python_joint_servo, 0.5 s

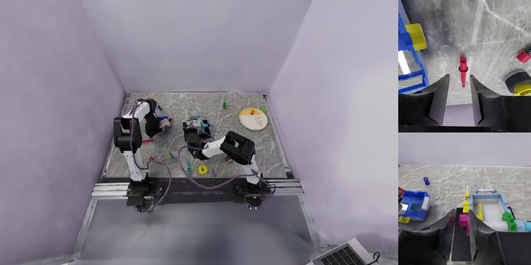R joints 60 119 58 63 52 2, 362 63 147, 99 14 3, 14 -99 -6, 23. L joints -4 114 88 -71 7 81, 336 301 67, -13 -11 -98, -98 -10 14, 36. Camera -196 22 937, 53 -3 -85, -2 -100 2
right.servo_j([1.051, 2.071, 1.016, 1.095, 0.913, 0.028])
right.gripper.move(0.023)
left.servo_j([-0.061, 1.983, 1.533, -1.247, 0.121, 1.409])
left.gripper.move(0.036)

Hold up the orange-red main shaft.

right.gripper.move(0.022)
left.servo_j([-0.061, 2.001, 1.534, -1.269, 0.115, 1.420])
